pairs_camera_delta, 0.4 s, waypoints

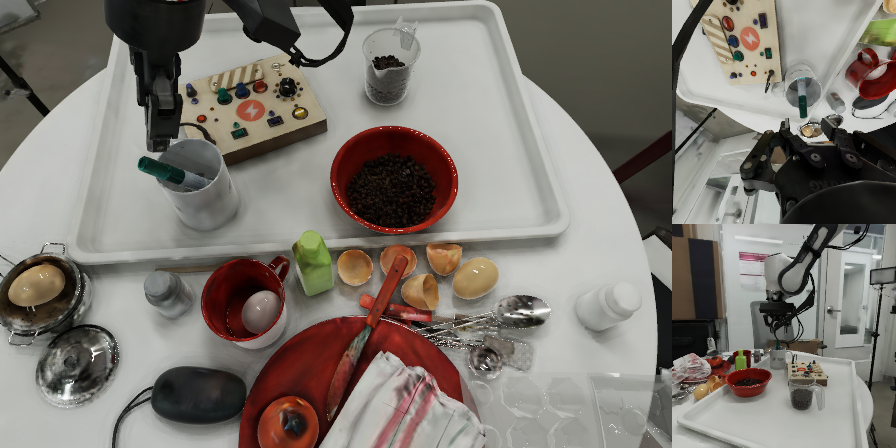R -191 -106 464, -34 52 79, 33 85 -42, 60. Camera 546, 0 -45 -89

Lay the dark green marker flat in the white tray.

position x=-21 y=+41 z=+48 rotation rx=-0.6 ry=-1.6 rz=-0.8 grip=+1
